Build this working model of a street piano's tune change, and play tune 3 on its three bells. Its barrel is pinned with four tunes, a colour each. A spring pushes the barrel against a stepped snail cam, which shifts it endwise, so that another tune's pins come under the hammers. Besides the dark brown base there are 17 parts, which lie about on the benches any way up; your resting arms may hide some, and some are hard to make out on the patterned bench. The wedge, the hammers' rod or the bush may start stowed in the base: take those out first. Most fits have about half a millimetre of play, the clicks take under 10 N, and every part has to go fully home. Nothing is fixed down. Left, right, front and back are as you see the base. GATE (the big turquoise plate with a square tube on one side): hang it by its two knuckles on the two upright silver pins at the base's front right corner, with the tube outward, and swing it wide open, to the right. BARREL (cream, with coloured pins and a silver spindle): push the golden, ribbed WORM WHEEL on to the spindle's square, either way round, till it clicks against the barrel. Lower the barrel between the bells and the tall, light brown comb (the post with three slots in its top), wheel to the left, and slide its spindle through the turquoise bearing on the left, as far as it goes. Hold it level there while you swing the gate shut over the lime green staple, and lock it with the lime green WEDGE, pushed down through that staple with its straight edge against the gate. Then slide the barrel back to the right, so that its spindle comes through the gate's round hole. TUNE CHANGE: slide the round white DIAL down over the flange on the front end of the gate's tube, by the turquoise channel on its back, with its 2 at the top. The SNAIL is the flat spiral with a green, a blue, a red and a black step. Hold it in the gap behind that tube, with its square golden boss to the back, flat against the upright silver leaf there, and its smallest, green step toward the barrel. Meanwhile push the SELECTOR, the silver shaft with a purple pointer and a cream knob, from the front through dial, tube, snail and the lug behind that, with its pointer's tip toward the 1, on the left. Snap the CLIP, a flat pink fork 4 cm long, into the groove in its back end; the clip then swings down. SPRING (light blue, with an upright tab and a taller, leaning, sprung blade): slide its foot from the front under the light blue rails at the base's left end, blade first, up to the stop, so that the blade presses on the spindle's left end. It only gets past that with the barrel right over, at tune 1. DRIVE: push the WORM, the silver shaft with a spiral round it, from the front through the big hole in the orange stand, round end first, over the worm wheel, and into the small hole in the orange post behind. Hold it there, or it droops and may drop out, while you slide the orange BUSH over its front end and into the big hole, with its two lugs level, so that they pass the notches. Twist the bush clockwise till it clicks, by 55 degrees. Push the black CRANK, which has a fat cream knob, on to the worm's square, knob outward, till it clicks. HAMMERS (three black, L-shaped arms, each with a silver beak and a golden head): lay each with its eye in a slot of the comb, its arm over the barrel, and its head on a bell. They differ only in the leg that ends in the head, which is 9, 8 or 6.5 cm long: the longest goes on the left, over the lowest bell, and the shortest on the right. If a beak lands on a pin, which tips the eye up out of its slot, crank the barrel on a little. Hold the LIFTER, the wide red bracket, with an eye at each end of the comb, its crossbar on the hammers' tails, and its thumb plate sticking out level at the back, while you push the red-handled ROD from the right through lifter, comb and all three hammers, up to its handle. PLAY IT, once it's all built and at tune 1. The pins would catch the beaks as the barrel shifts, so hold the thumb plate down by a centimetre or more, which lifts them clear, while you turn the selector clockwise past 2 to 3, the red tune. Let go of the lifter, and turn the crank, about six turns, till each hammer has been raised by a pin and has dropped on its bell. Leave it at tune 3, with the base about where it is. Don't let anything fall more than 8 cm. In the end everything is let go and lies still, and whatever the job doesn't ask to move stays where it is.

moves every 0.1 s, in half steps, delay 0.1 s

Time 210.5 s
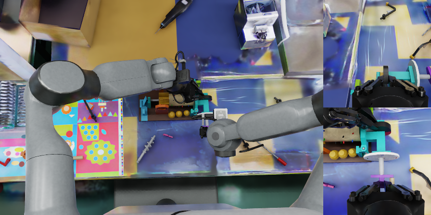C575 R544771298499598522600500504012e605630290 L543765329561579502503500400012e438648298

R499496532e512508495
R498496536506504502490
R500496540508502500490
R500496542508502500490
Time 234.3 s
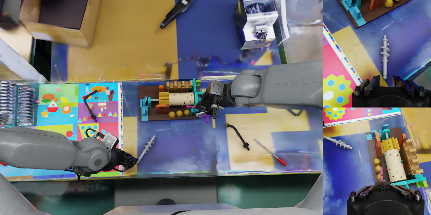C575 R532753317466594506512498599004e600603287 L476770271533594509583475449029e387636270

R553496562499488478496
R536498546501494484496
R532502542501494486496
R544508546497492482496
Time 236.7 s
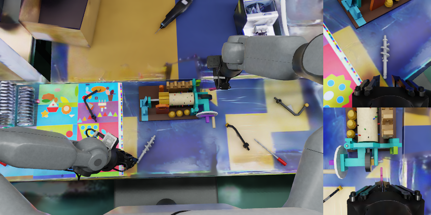C575 R555764340501600498496502600004e583612297 L476770271533594509583475449029e387636270

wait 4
R496502498
R492502498
R490504496
R488506493
R486506493
R486504493
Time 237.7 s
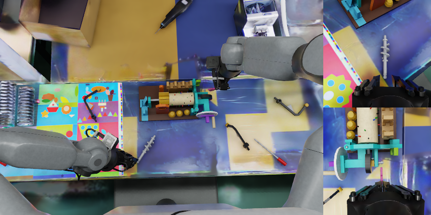C575 R554765340501600498496502600004e584613297 L476770271533594509583475449029e387636270

R490502496e510508498
R494502496e510508498
R496502496
hold
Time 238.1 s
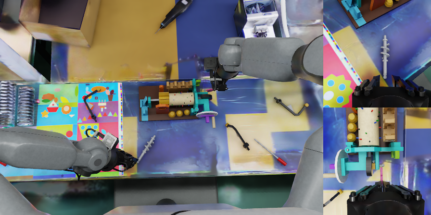C575 R553765339501600498496502600004e584614297 L476770271533594509583475449029e387636270

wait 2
R496504496
R490506494
R488506495500502502496
R486506497
R488506497
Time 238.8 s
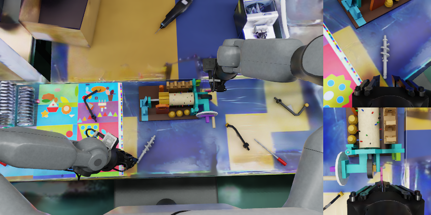C575 R551766339500600498497502600004e584614297 L476770271533594509583475449029e387636270

R488506497
R490504498
R490504498498498502496
R488506497
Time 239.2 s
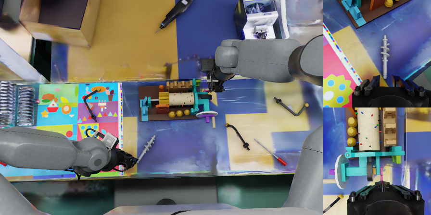C575 R550767339500600498497502600004e584615298 L476770271533594509583475449029e387636270

R490506498
R488506495e504508500
R488506497e506508500
R490504498500500502496
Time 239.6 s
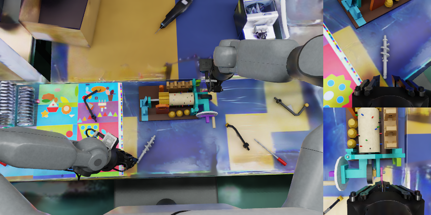C575 R549768339500600498496502600004e584616298 L476770271533594509583475449029e387636270

R492502498
R492502498
R492502498
R492502498
R490502498
R490502498
R492502498
R492502498
R492502498
R490502498
R490502498
R492502498
R492502498
R496502498 L504510502502502500500
R500500500 L508520504
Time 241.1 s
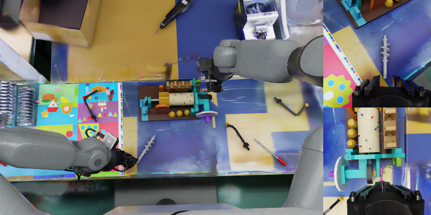C575 R549768339499600498497502600004e584617298 L476770271533594509582476449029e388637270

R500500498500500500514 L510536504
R500500498500500500512 L514546507
R498482500500500500509 L512542505e536526534
R500462502 L510534504e537514532
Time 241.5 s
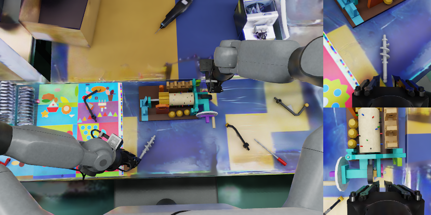C575 R549767338499600497497503600014e585616297 L479777272534594509582476448029e392642274

R514448497502504506500 L504528502
R527448489503506512500 L502524500
R533460487503508512500 L502518502
R533476485501508512500 L504508502502500500471e523496521
